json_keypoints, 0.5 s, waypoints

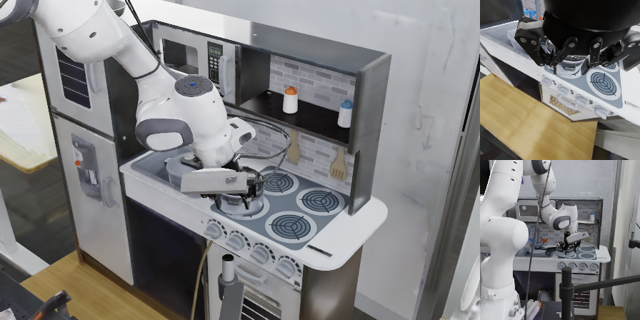R 579 -265 50, 31 -1 -95, 43 -89 15, 62. Camera -218 -887 778, 68 52 -52, 60 -80 0
{"arm": {"points": [542.1, -263.6, 163.6, 561.8, -228.3, 43.4, 597.1, -301.5, 55.8]}}

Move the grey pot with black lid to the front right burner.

{"arm": {"points": [541.5, -263.5, 164.1, 569.3, -245.7, 46.8, 587.5, -283.2, 53.0]}}
